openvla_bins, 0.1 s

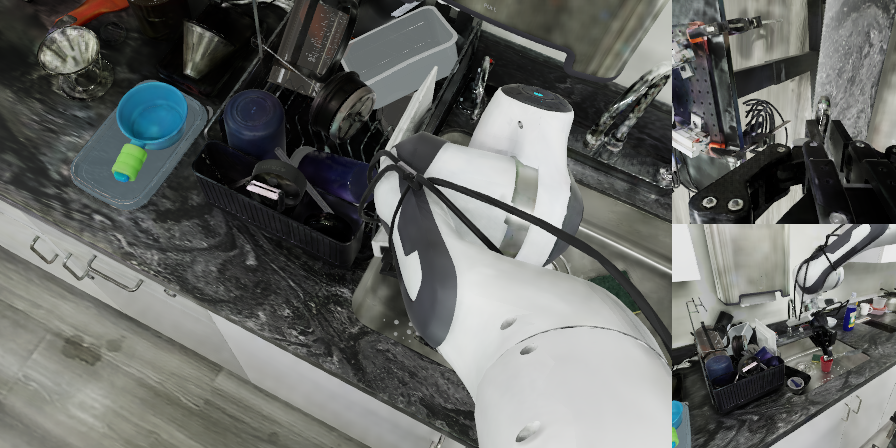R 128 141 842, -18 76 62, 37 -53 76, 9. Camera 1000, 0 -40 -92

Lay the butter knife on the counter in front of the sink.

133 140 143 121 131 125 0
